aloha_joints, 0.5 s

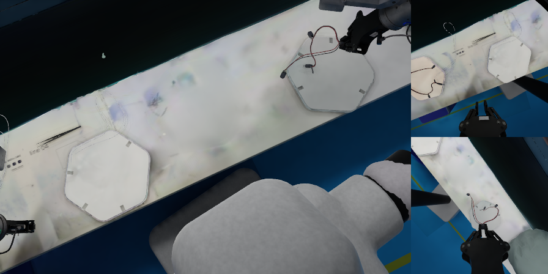R joints 67 116 -71 -117 37 44 65, 263 -433 256, 19 18 -96, 68 -73 -1, 8. L joints -126 74 144 -109 -90 68 -3, 335 368 153, 0 0 -100, -50 -86 0, 17. Camera 110 37 1093, 18 -12 -98, -56 -83 0
[-2.195, 1.294, 2.520, -1.903, -1.579, 1.188, -0.048, 0.24, 1.171, 2.022, -1.231, -2.042, 0.647, 0.775, 1.134, 0.11]

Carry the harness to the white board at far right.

[-2.195, 1.294, 2.520, -1.903, -1.579, 1.188, -0.048, 0.25, 1.169, 2.029, -1.231, -2.045, 0.647, 0.776, 1.132, 0.00]
